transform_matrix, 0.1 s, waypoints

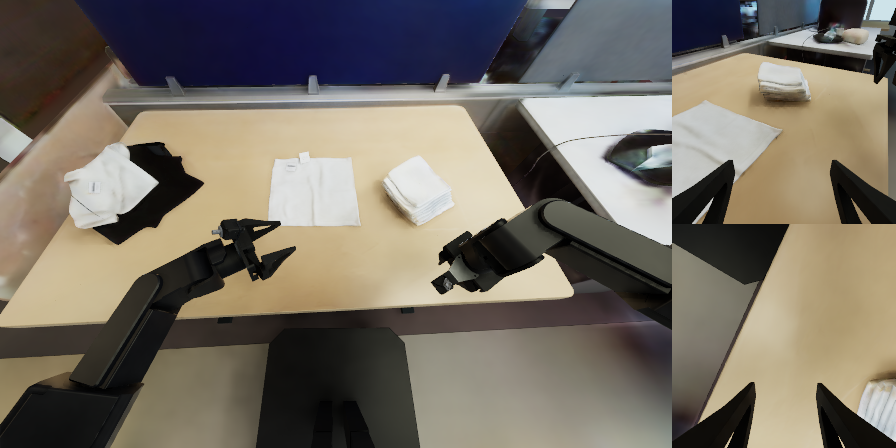R 371 -243 128, 6 4 -100, 85 52 8, 45. L 432 129 178, 53 -83 -18, -84 -54 0, 70. Base. Camera 225 23 593, 50 -2 -87, -1 -100 2
right matrix: -0.517 0.853 0.063 0.371 0.856 0.516 0.043 -0.243 0.004 0.076 -0.997 0.128; gripper: 0.045
left matrix: 0.099 -0.845 0.526 0.432 -0.149 -0.535 -0.831 0.129 0.984 0.004 -0.178 0.178; gripper: 0.070
base: 0.000 0.000 0.000

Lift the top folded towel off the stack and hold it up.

right matrix: -0.517 0.854 0.062 0.371 0.856 0.515 0.046 -0.243 0.007 0.077 -0.997 0.128; gripper: 0.044
left matrix: 0.099 -0.841 0.531 0.433 -0.139 -0.541 -0.830 0.130 0.985 0.008 -0.171 0.178
base: 0.014 -0.002 0.000
